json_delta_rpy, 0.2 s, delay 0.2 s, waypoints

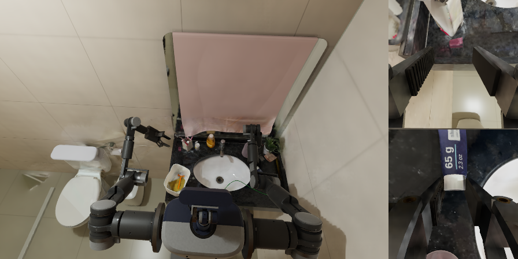R 501 -374 27, -31 -16 -94, -57 82 5, 26. L 619 253 103, 9 -64 -76, -99 -2 -11, 49. Camera -152 24 1383, 57 3 -82, 6 -100 0

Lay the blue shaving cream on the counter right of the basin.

{"right": {"position": {"x": -0.9, "y": 1.0, "z": -0.7}, "rotation": {"roll": 0.1, "pitch": -0.4, "yaw": -0.6}, "grip": 0.00}, "left": {"position": {"x": 1.0, "y": -19.0, "z": -34.8}, "rotation": {"roll": -2.2, "pitch": 6.1, "yaw": 5.8}, "grip": 0.68}}
